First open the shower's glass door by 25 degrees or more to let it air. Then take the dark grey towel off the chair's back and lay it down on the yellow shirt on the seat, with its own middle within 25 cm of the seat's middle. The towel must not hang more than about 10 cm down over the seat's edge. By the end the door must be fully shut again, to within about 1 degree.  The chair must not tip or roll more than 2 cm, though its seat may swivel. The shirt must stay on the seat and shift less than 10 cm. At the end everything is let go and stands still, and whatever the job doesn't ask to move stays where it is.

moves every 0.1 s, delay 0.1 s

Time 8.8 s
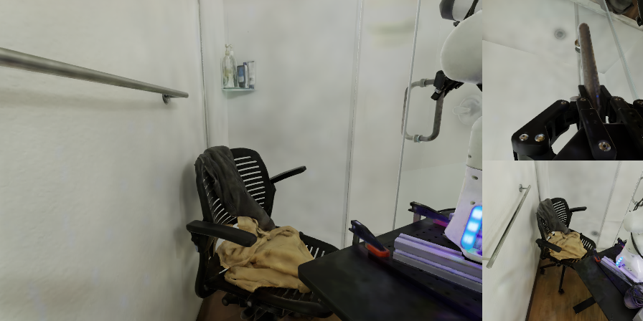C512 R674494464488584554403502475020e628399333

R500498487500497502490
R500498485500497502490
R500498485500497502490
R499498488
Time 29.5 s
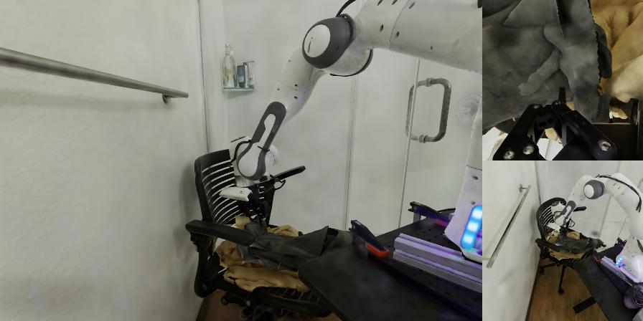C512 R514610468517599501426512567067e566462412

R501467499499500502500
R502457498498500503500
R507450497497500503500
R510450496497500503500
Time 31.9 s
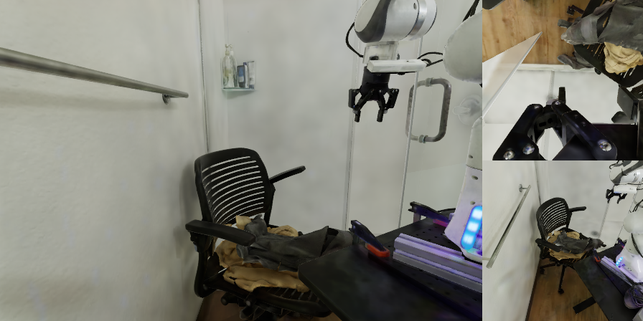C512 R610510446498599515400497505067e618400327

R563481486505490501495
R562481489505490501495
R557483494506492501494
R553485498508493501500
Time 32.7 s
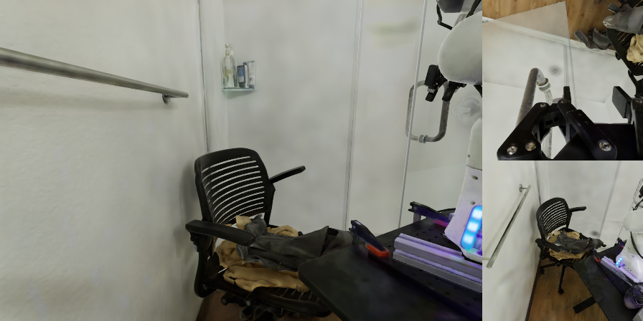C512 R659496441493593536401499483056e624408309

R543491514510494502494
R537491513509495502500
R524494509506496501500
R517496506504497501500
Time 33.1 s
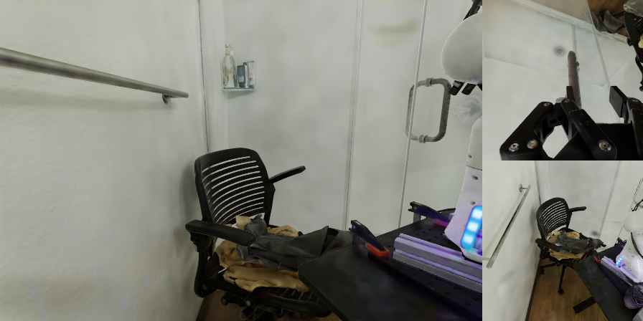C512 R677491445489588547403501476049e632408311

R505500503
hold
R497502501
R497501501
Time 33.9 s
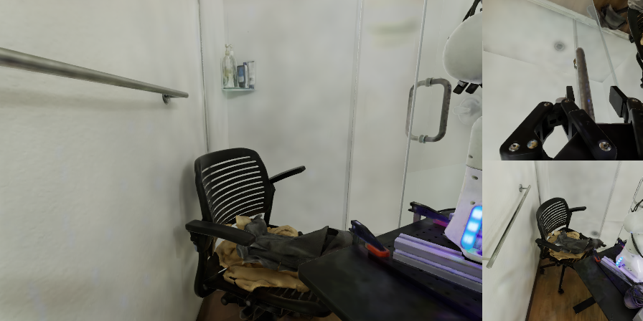C512 R680491447488586549403501474049e635408312

hold
R498501505501500501500
R496502510
R494504517502499501500
R493504521502499501500
R493504522503499501500
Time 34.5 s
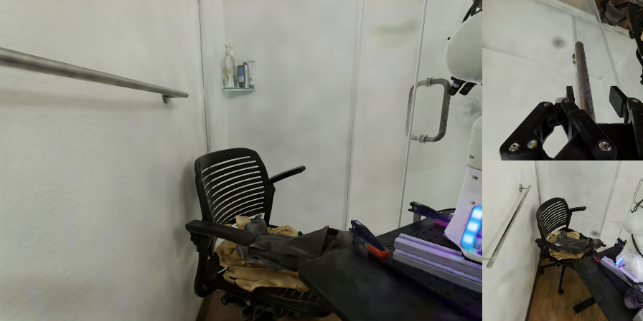C512 R678492451487585551404501474049e637407315

R493504521502499501500
R495503517502499501495
R497502514501499501495
R499501506501499500460
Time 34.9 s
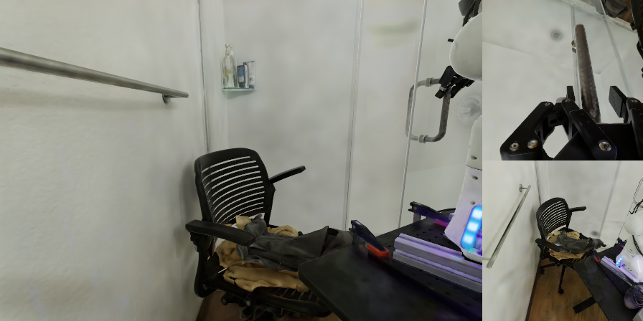C512 R675493459485583553404500472046e641406321

R500501502500500500460
R501500500500500500460
R500501500500500500467
R499501500500500500476
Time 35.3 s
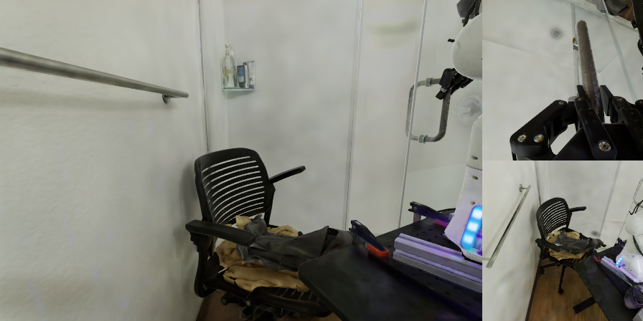C512 R676493460485583554404501472022e642405322

R497501500499500500481
R497501500499500500481
R497501500499500500481
R497501500
R497501500
R497501500
R497501500
R496501502
R495501504
R493501509499502501490
R491501513
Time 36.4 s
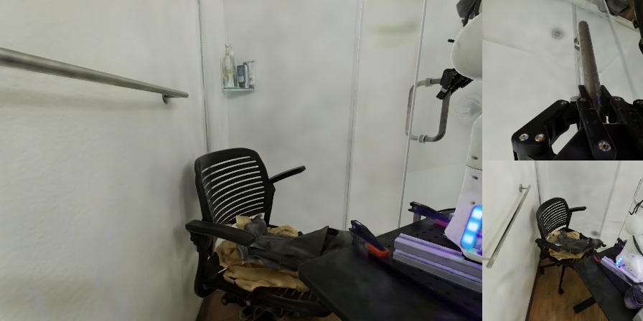C512 R676493461485583554404501473020e641405323

R488501520500503500490
R486501523500504500490
R485501528500505500490
R485501530500505500490
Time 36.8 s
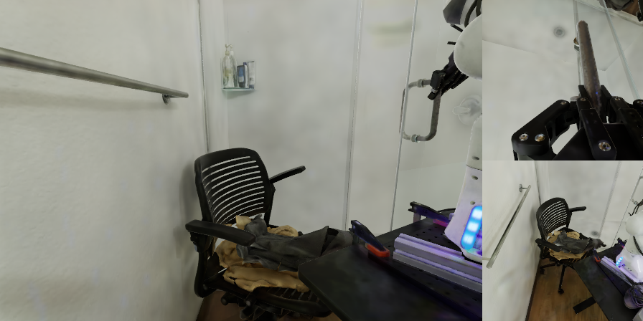C512 R672493468488583554403500478020e641403329

R484501535500506500490
R483501538500507500490
R484501542500508500490
R485501543500508500490
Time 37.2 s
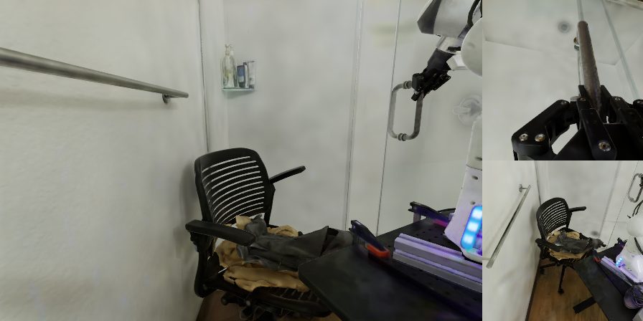C512 R667493482493583556401501487020e638400343

R486501542500507500490
R488501541499507500490
R489501541499507500490
R490501542499507500490
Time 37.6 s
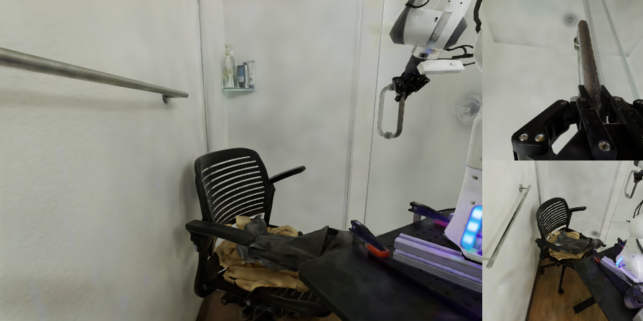C512 R663493499500583556400501498020e629398362

R492501542500507500490
R493501540500507500490
R495501535500506501490
R496501532499505501490
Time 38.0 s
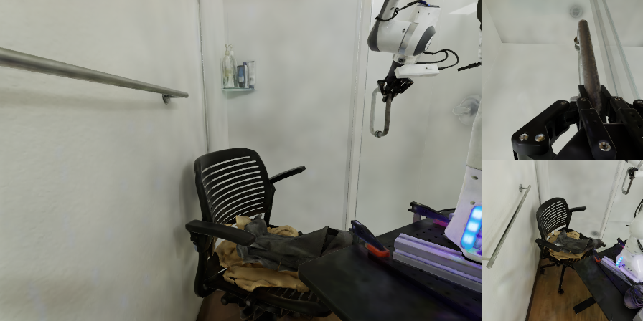C512 R661493516506583556400501509020e616402379

R496501528499504501490
R497501526499504500490
R498501522500504500490
R498501519500503500490
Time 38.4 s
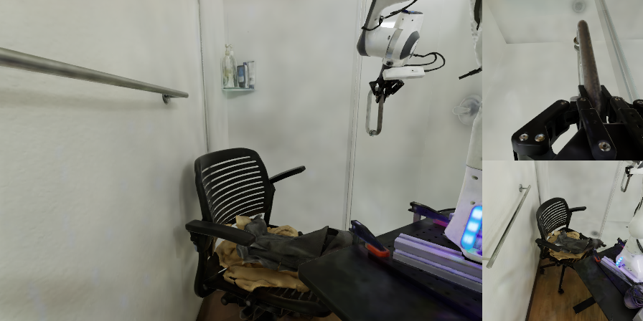C512 R661493527510583555401501516020e609407390

R498502514500502501490
R499502511499502501490
R499502507
R499502504
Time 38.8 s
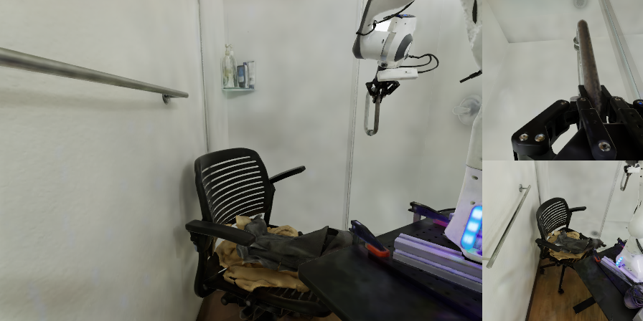C512 R661494533511583555402500520020e607410395

R499502500
R499502499
R499502499
R499502499
R499502499
R499502499
R499502499
R499502499
R499501499499500500529
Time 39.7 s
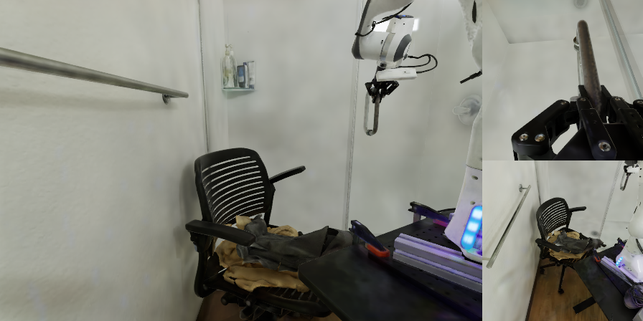C512 R661494534512583555402500520020e607411396

R499501498499500500529
R498498492499500500533
R500492489501500499525
R498488479501500500524
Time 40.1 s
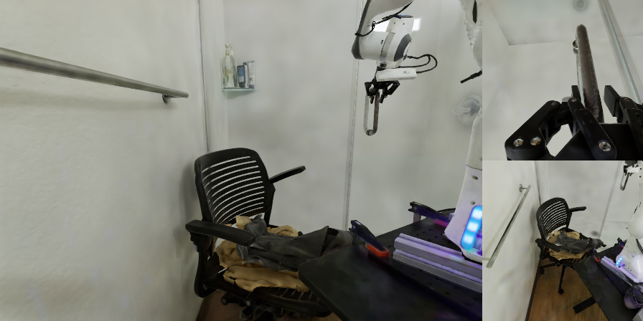C512 R660494532511583554402501520041e607410394

R498485474500501500516
R496478472500501500516
R495472473500500500508
R495466473500500500516
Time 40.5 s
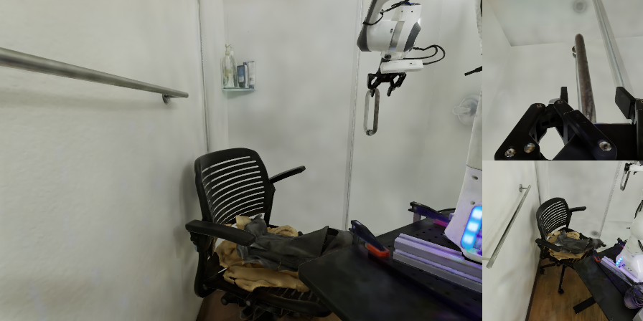C512 R658486522511583554402500520066e612403382

R496468476500500500509
R497477483500500500509
R498478485500501499512
R496475484500501499506
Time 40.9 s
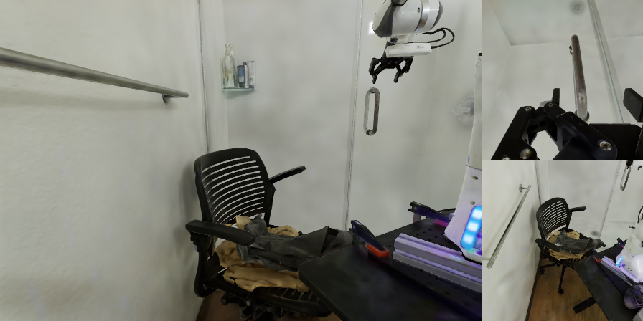C512 R657475514511583555402500520079e629399366

R494476486500500500510
R501484488
R501495496
R498498500
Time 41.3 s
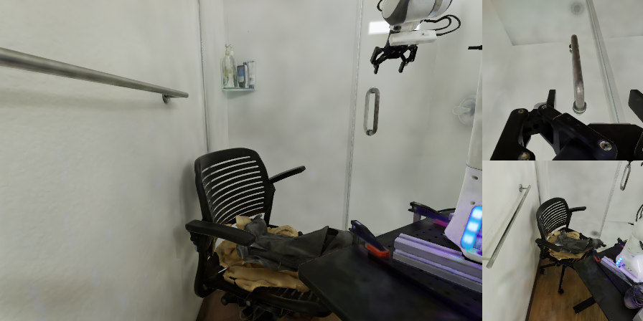C512 R655467509511583554402500520088e636399358

hold
R502499500
hold
hold
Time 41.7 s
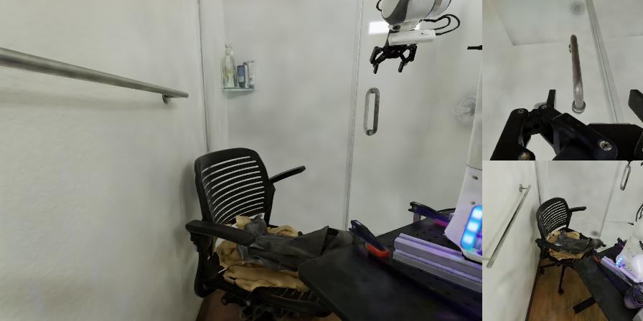C512 R655467509511583554402500520088e636399357

hold
hold
hold
hold
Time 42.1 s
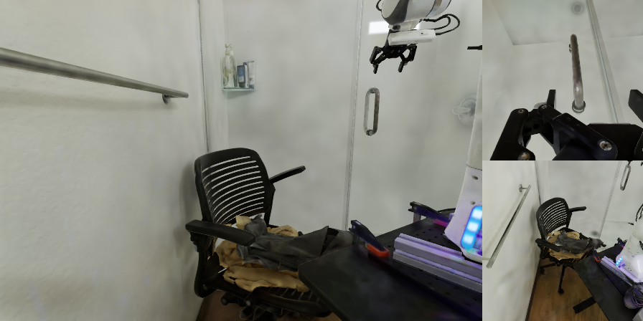C512 R655467509511583554402500520088e636399357

hold
hold
hold
hold
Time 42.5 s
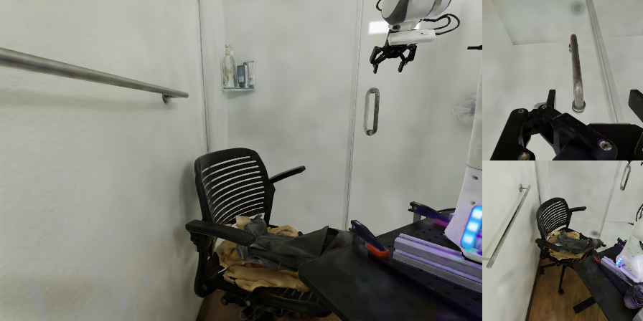C512 R655467509511583554402500520088e636399357

hold
hold
hold
hold
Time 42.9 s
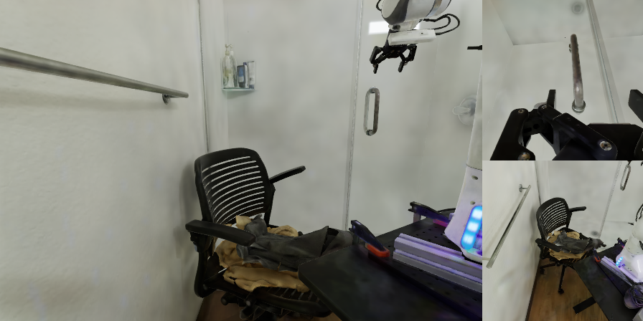C512 R655467509511583554402500520088e636399357

done
